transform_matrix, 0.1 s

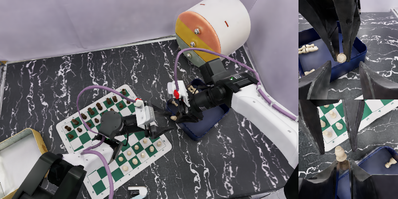R 331 -130 122, -1 78 -63, 98 -13 -16, 16. L 323 -99 131, -1 -100 6, -100 1 1, 45. Camera 144 2 754, 39 -7 -92, -18 -98 0
right matrix: 0.207 0.978 -0.005 0.331 0.619 -0.127 0.775 -0.130 0.758 -0.163 -0.632 0.122; gripper: 0.016
left matrix: 0.014 -1.000 -0.007 0.323 0.058 0.008 -0.998 -0.099 0.998 0.014 0.058 0.131; gripper: 0.045

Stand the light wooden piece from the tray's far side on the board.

right matrix: 0.209 0.978 -0.011 0.332 0.615 -0.122 0.779 -0.130 0.761 -0.169 -0.627 0.121; gripper: 0.000
left matrix: 0.000 -1.000 0.007 0.330 0.082 -0.007 -0.997 -0.102 0.997 0.000 0.082 0.142; gripper: 0.048
